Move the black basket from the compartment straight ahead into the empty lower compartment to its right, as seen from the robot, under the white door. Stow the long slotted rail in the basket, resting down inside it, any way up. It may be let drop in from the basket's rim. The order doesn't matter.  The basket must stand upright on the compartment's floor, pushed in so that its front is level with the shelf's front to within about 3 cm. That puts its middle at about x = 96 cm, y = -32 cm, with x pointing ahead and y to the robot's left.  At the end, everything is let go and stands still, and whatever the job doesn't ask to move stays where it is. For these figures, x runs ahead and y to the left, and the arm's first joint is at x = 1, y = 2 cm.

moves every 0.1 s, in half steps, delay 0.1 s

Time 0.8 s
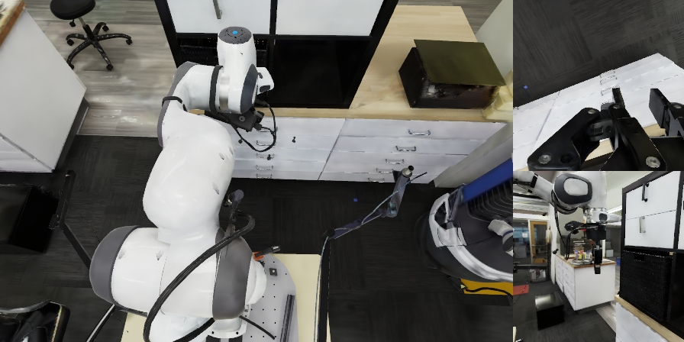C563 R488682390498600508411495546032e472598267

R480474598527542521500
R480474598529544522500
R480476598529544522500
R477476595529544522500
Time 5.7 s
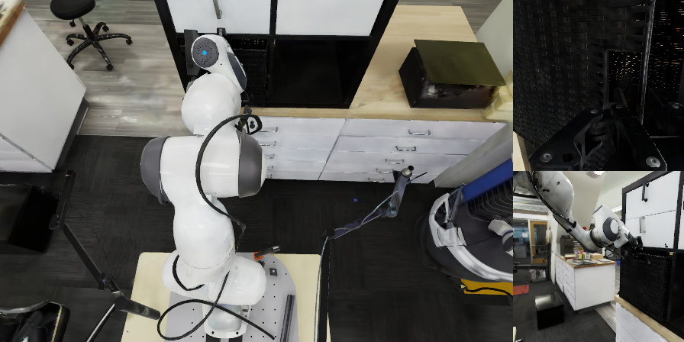C563 R472674468504562578504421562023e477607311

R495498504498502499483
R496500499498502499491
R496500499498500499491
R496500499498500499491
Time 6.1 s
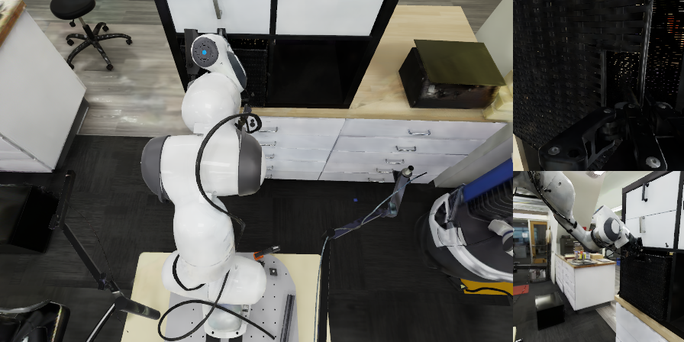C563 R472674469504562579505421561010e477607312

R496500499
R496500499
R496500499
R496500499
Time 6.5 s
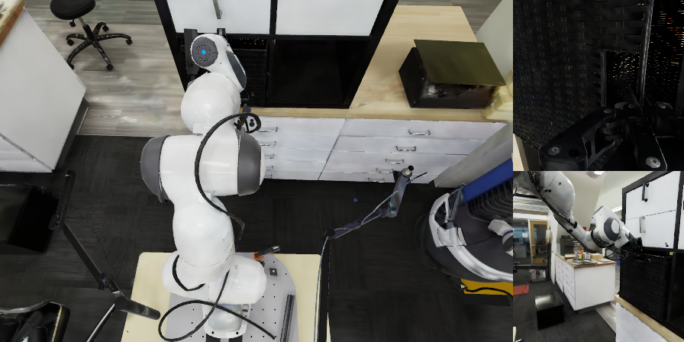C563 R472674469505562578504421562010e476607312

R496496488496500499491
R497494479491500499491
R497494462480500501491
R498494446470498502491
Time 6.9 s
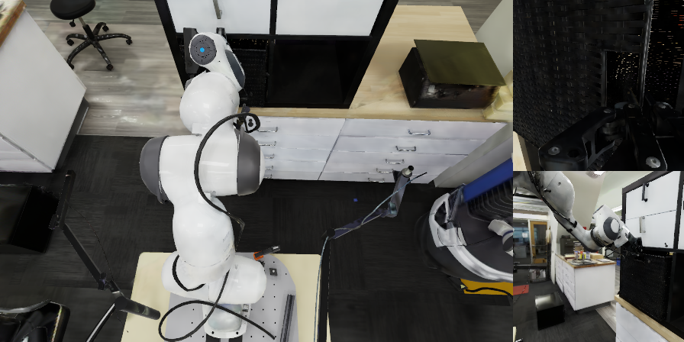C563 R471674469505564577505423564010e476607311

R501494433458498501491
R505496424454496500491
R506496422451496501491
R510496425451496501491
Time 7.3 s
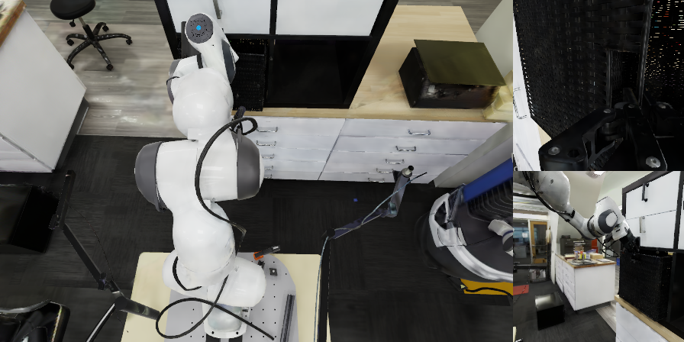C563 R470675460504580560507440580010e476605308

R510496427451496501491
R511496430450496503491
R511496433450496503491
R511496437449496504491
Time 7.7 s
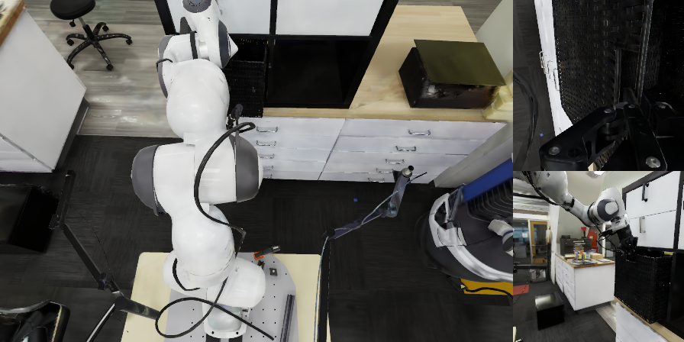C563 R470675451504592540507460591010e475605307

R510498449451496505491
R508500460452496507491
R507502476459496507492
R503504488466496508492
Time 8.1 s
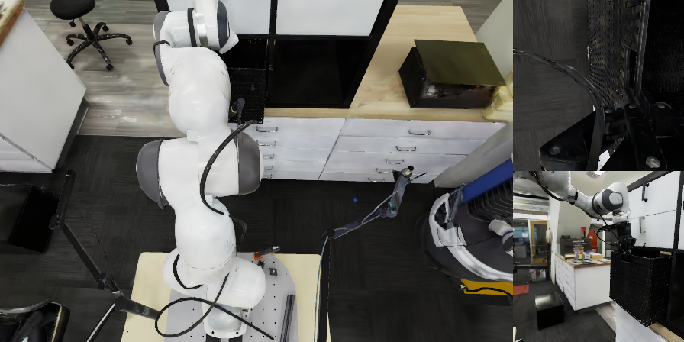C563 R471675441503599513507487599008e476607312

R504504498477496506522
R503502502487496506523
R504502505494496506521
R504502505497498505511
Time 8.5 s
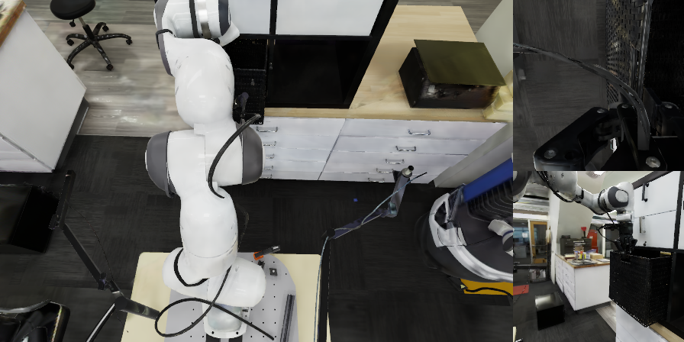C563 R470675440502600504507496600029e477611317

R505502503
R505502503
R505502503
R506502502
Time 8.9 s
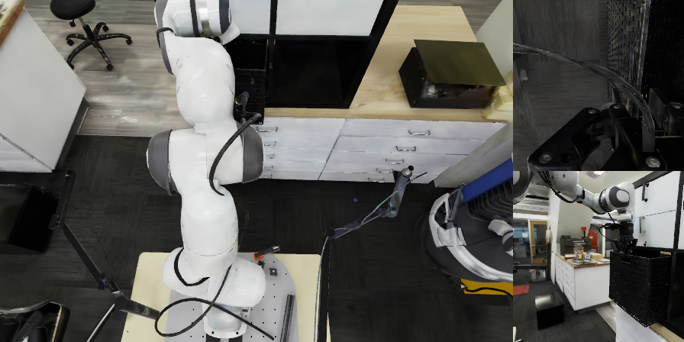C563 R470675441501600503507497600031e477611318

R506502502
hold
hold
hold
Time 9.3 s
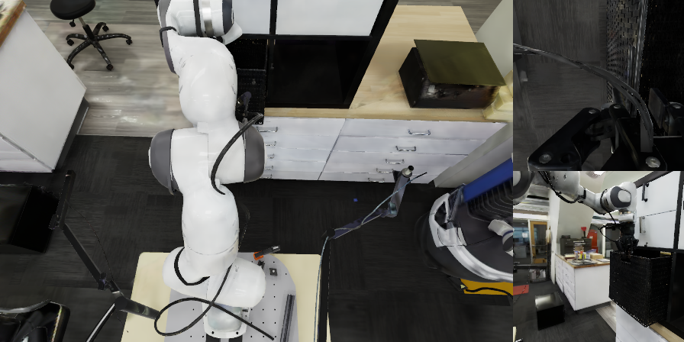C563 R471676441500600503507497600031e478612319

R498510499
R499522497498500499500
R501534498
R501542498497500498500
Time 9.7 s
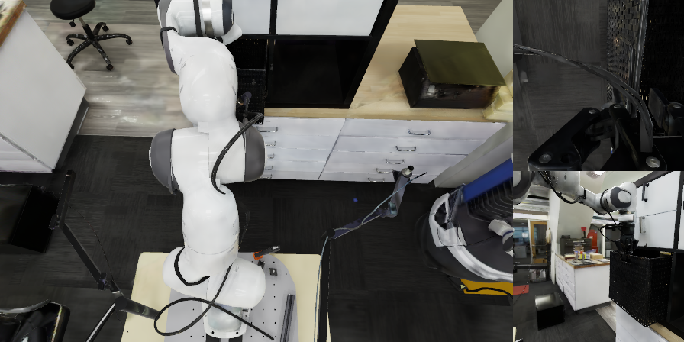C563 R471677441499600502506498600031e478612320

R501542498
R501536498
R503528499
R502524501502500497500
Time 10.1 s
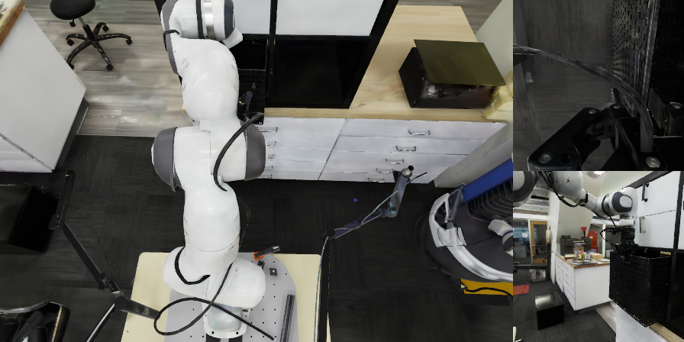C563 R471682440499600499506501600031e478613321

R503522502
R502524504
R502526504
R502522504504500498470
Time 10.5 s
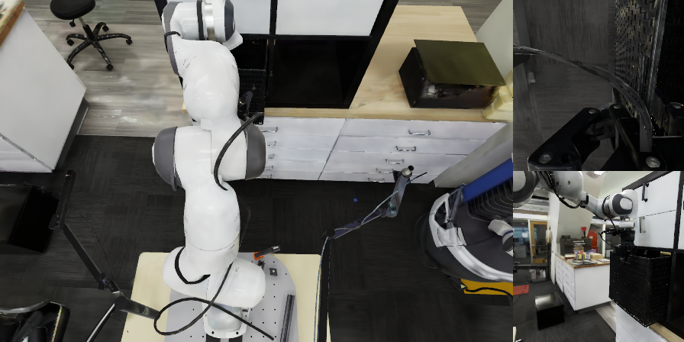C563 R471684440499600498506502600031e478614321

R504516505504500498470
R504512505505500496474
R504508505505500496484
R505508503505500496493
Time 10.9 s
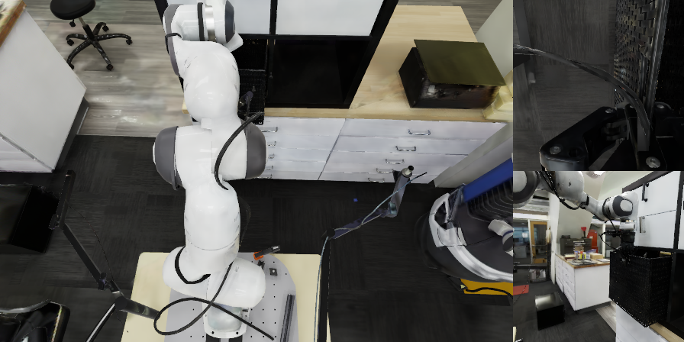C563 R470686440499600498506502600008e478614322

R505508503505500496493
R505508503505500496493
R503508502
R503508502
R503508502
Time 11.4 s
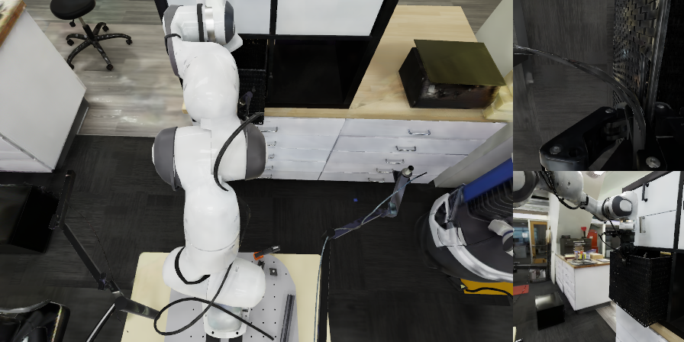C563 R470686440499600499506501600008e478613321

R503508502
R503508502
R503508502
R503508502
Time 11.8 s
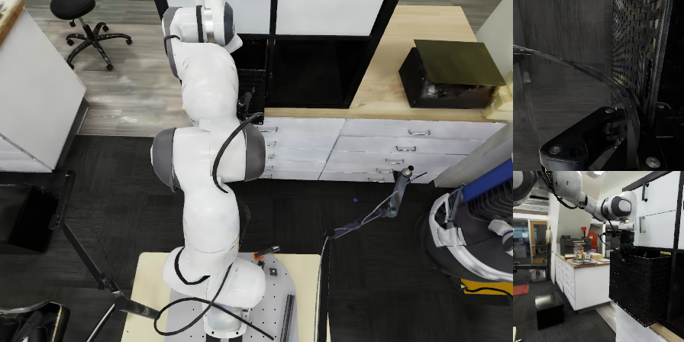C563 R470686440500600500506500600008e478613320

R503508502
R503508502
R503508502
R503508502
R503508502
R503508502
R503508502
R503508502
R503508502
R503508502
R502504497501500498493
R503500492504500498493
R503496473506500499493
R502490453508502498493
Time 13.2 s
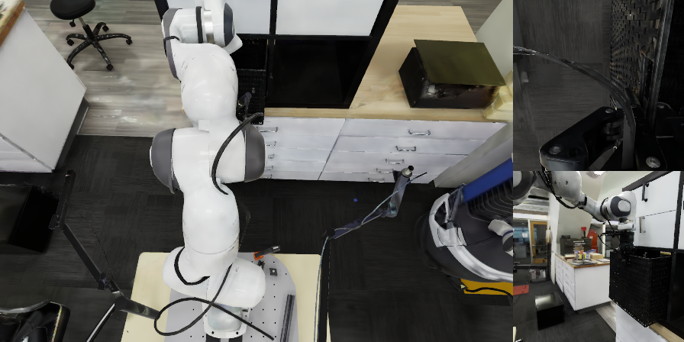C563 R471686440500600502506498600008e478612319

R501490423
R500486399
R500482392
R499478379
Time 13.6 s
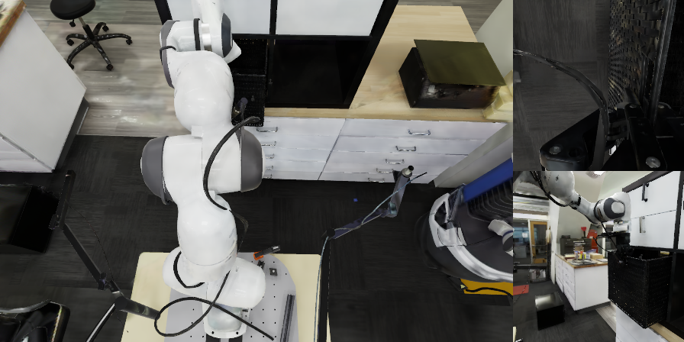C563 R470687433501600507506493600008e476606309

R499476376
R498474378
R496474377
R496472377
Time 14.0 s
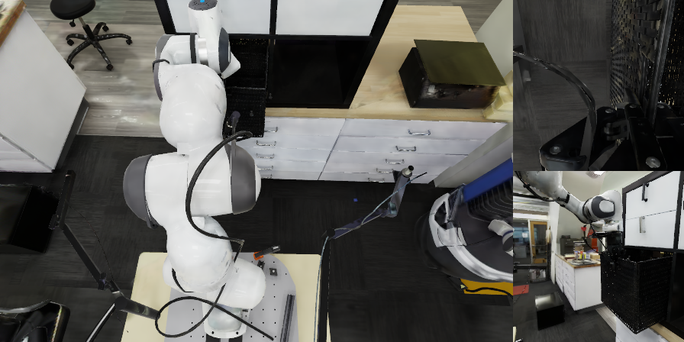C563 R470688419502600505506495600008e473601297

R495470381
R495466381
R494464383
R493464392
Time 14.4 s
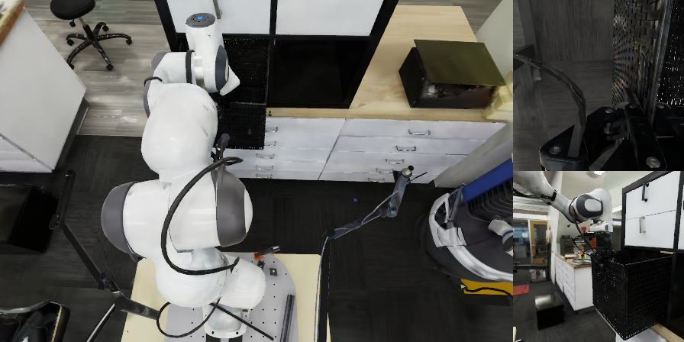C563 R470689403502600504506496600008e470598283

R495462393
R496460394505500503493
R497460414505498503493
R510458420505498503493
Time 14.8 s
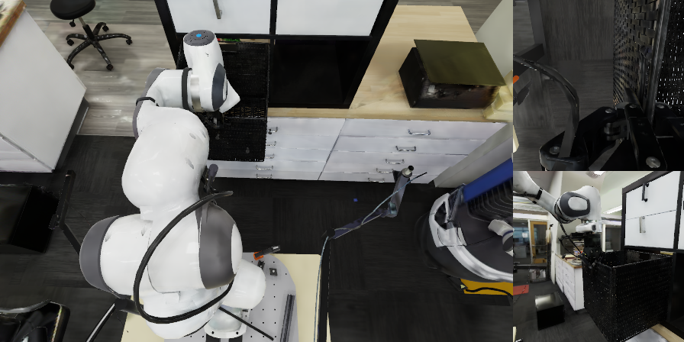C563 R471689389502600503506497600008e467598270

R523456426505500503493
R546456439505500503493
R566454452505500503492
R557434487513500502491
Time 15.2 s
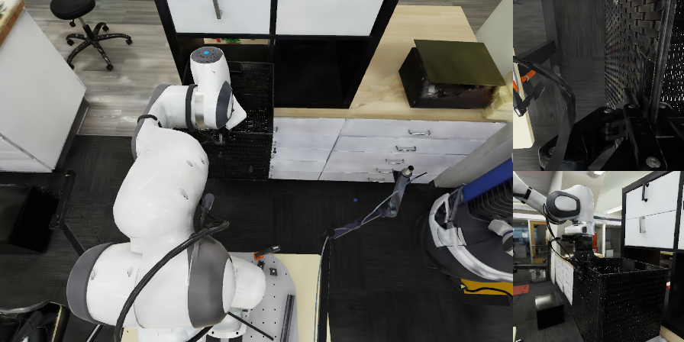C563 R477694376501600498507502600010e465598262

R567418511516500501491
R575412521517498499491
R581414523518498498491
R591416525517498497491
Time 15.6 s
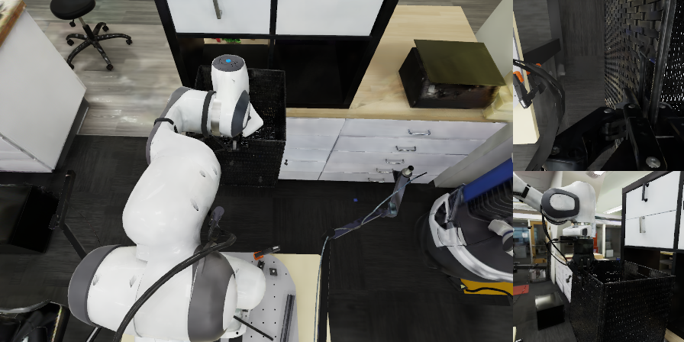C563 R488694373499600499507501600010e466599260

R596418529517498497491
R600420531517498497491
R574420537517500497491
R576420541514500497491
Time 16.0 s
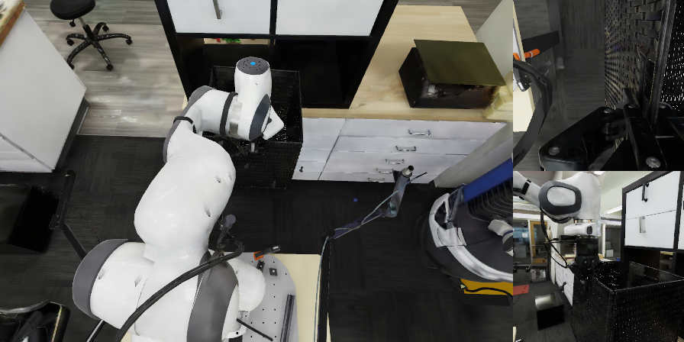C563 R499694371499600499507501600010e467599260

R581420545514498497491
R594420546514498497491
R580420546514498497491
R587422546515500496491
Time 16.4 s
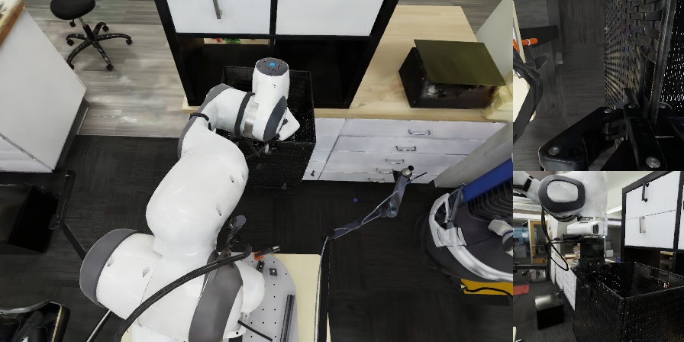C563 R510694371499600500507500600010e469598262

R593422545515498496491
R603420545513498494491
R584420544512500496491
R588420545512500496491
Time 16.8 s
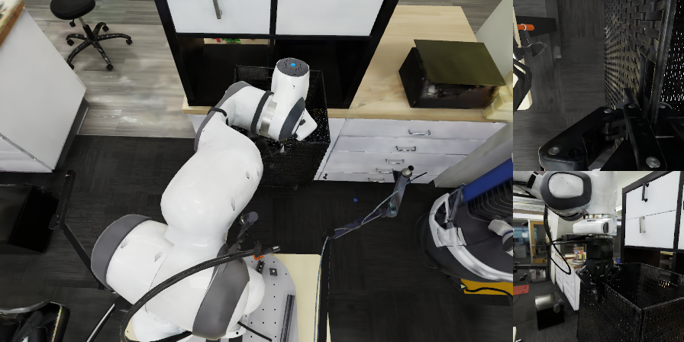C563 R522693371499600500507500600010e471598266

R594422544512500496491
R605422544512498496491
R588422542512498496491
R592422542512500496491
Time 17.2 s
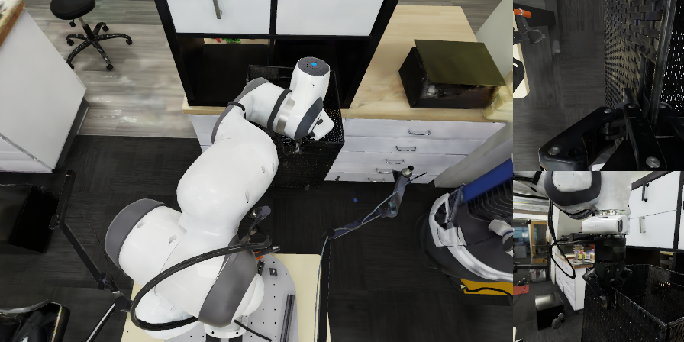C563 R534693371498600500507500600010e474597271

R591422544512500496491
R591422544512498496491
R576422544512498496491
R568422546512500496491
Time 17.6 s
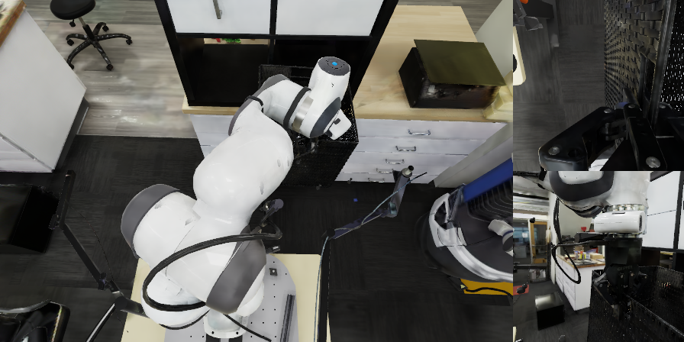C563 R544693372498600501507500600010e478597275

R558422546512500496491
R554422546512498496491
R549422545512498496491
R546422543512498496491
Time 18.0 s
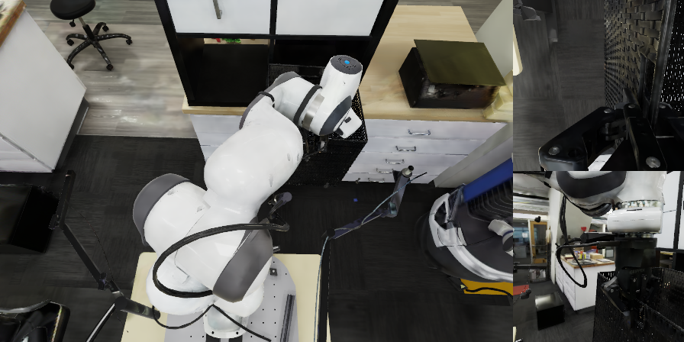C563 R550693373499600500506500600010e480598279

R537422542512500496491
R534422542511500498491
R533422544511500498491
R533422544513500499491
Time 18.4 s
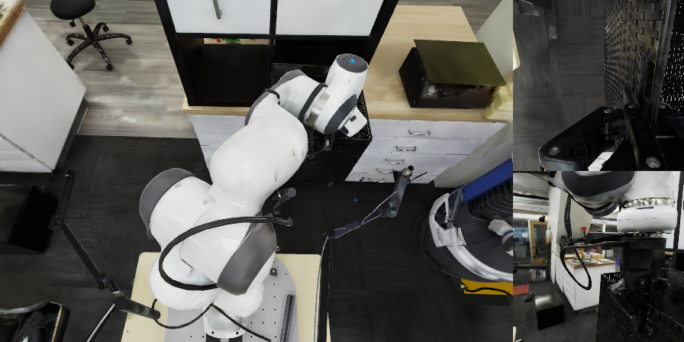C563 R553693374500600500506500600010e482598281

R532422543513500499491
R527422539513500499491
R520422538513500499491
R516422537513500499491
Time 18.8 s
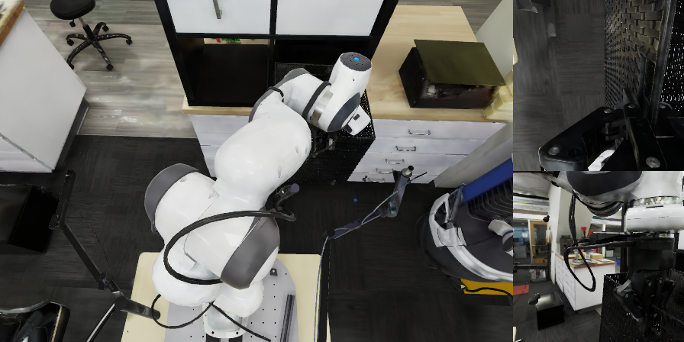C563 R555693375500600500507500600010e483598283

R513422535513500499491
R513422535513500499491
R513422535513500499491
R509426533512500501491
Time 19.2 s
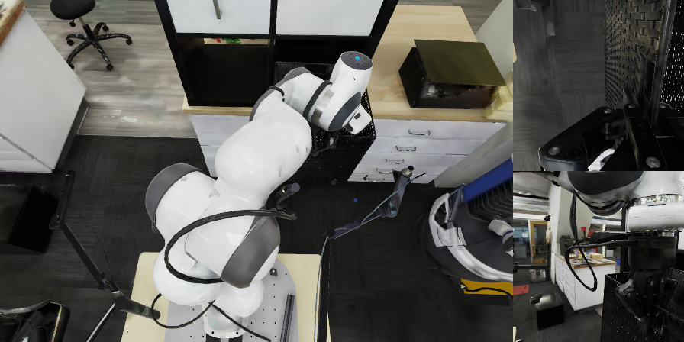C563 R556692376500600502506498600010e483598283

R507436526510500499491
R503454517506500499491
R502474508
R497492501
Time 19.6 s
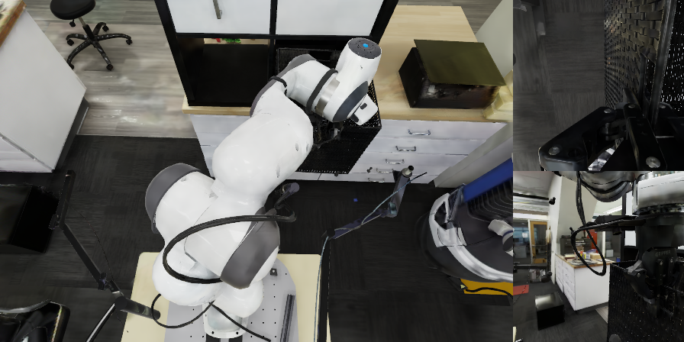C563 R557684380500600506506494600010e483598283

R498504496
R498508496
R499508497
R500506500
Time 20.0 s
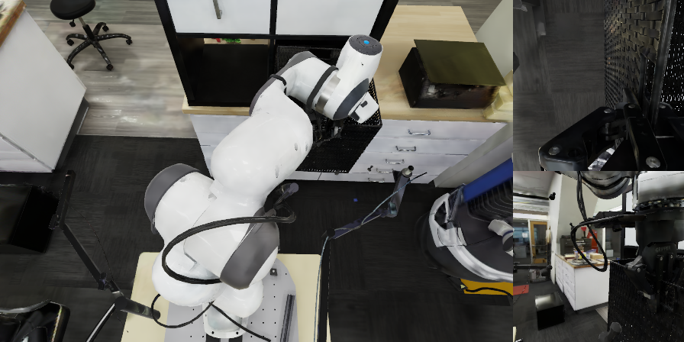C563 R557683379500600505506495600010e482598283

R500506500
R500506500
R502504501
hold
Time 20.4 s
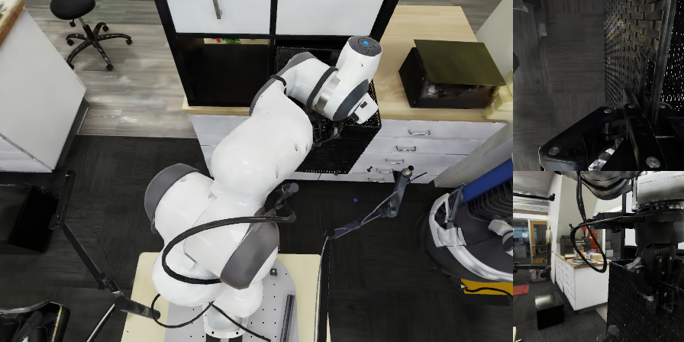C563 R557683379500600505506495600010e482598283

R503500502
R503500502
R503500502
R504498508
R502496511502500497491
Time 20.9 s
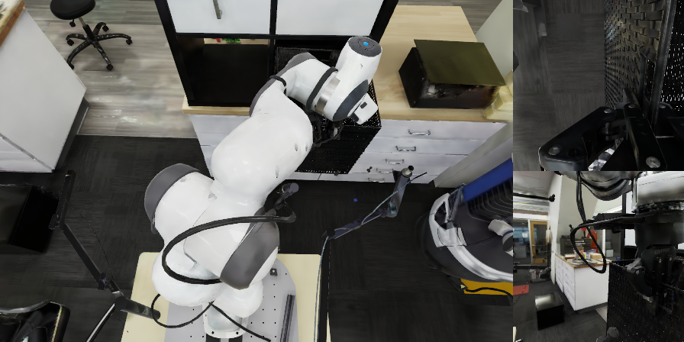C563 R557684379500600505506495600010e482598283

R501494520
R500494529503500495491
R502494540
R504494548
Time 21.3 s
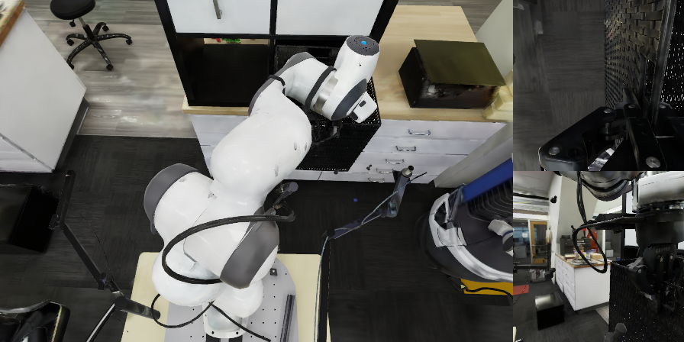C563 R556683381501600507505493600010e482598283

R507496555
R508498563
R510500574
R508500585
